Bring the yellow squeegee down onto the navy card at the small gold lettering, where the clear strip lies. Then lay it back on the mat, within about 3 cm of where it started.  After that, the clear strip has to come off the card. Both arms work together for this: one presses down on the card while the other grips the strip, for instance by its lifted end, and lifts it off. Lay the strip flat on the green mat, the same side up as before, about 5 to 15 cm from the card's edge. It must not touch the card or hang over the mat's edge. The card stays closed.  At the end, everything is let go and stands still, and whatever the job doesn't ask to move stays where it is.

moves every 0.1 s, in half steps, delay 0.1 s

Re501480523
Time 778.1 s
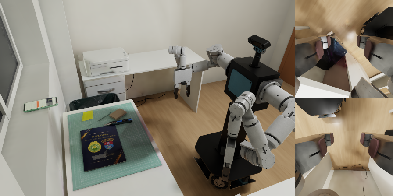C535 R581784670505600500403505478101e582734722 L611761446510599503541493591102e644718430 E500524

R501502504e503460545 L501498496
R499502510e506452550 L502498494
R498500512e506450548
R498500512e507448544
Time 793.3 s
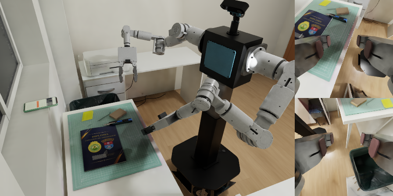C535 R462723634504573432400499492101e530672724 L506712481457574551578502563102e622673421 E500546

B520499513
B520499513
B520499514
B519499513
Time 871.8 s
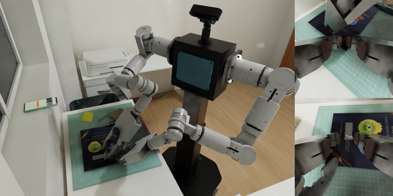C535 R443734454443579478467503594062e450666534 L463735448443573537557502582026e602683408 E500546

L502504499
L502504499
L502504499
L502504499
L502504499
L502504499
L502504499
L502504499
L502504499
L502504499
L502504499
R498500504 L502504499
R497500508 L503504500
R498500507500500500495 L503504500
R498500507500500500495 L501504499
R498500504500500500490 L501504499
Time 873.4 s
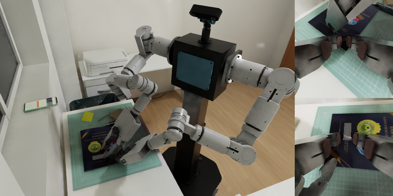C535 R442734455443579478468504595054e450666535 L463735448443573537557502582026e602683407 E500546

R500500500500500500487 L501504499
R500500500501500499506 L500504500
L501504501
L503504500
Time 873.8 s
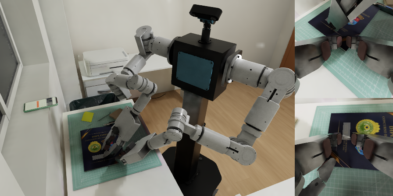C535 R442735456443579478468503595042e449666535 L463735448443573538557502582026e602683407 E500546

L501504499
L500504500
R501498499500500500490
R500500500500500500490 L501504499
R500500500500500500508 L503504500
L503504500
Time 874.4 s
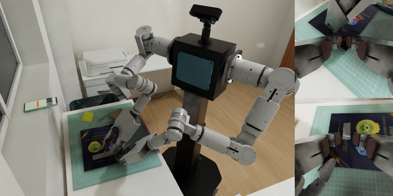C535 R442734455443579478468503595035e449666535 L463735448443573538557502582026e602683408 E500546

hold
L502504499
L502504499
L502504499
R500498500 L502504499
R500496500 L503504500
R500492500
R500488500
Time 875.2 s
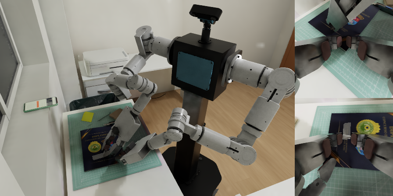C535 R442734455443579478468503595033e449666535 L463735448443573537557502582026e602683408 E500546

R503482500
R506476500 L502504499
R510474502
R513474502 L502502499
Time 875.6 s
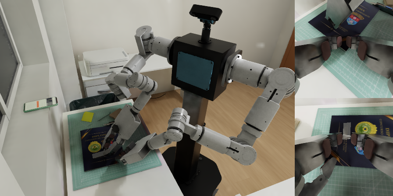C535 R443731456443580479468503595033e449665534 L463735448443573537557502582026e602683408 E500546

R508484501 L502504499
R502494499 L502504499
L503504497
L503504500
